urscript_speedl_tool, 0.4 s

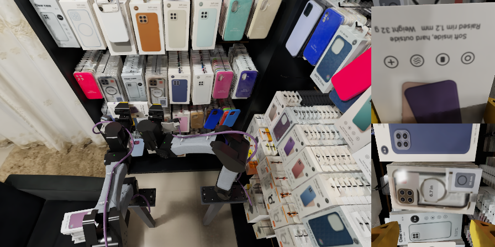R -104 625 539, 7 6 100, 1 100 -6, 61. L -244 625 537, -2 1 100, 0 -100 1, 88. Camera 1192, 2 80 60, 100 -2 0

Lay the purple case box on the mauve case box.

speedl(in_tool([0.047, -0.001, -0.026, 0.00, 0.00, 0.01]), a=5) # right
rq_move(84) # right
speedl(in_tool([0.082, -0.019, -0.003, 0.10, 0.14, 0.10]), a=5) # left
rq_move(25) # left
